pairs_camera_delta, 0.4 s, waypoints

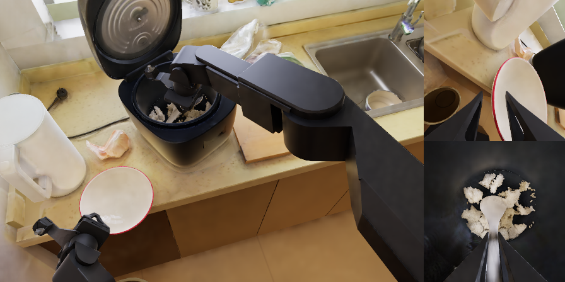R -76 -90 816, -13 46 88, 39 -79 47, 16. L -292 199 733, -21 -27 94, 59 -80 -9, 41. Camera 773, 0 -56 -83

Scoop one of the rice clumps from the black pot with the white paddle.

R: position x=-4 y=+2 z=+7 rotation rx=+1.3 ry=-4.5 rz=+2.4 grip=-16 | L: position x=-1 y=+0 z=+0 rotation rx=+0.1 ry=-0.1 rz=+0.3 grip=-1
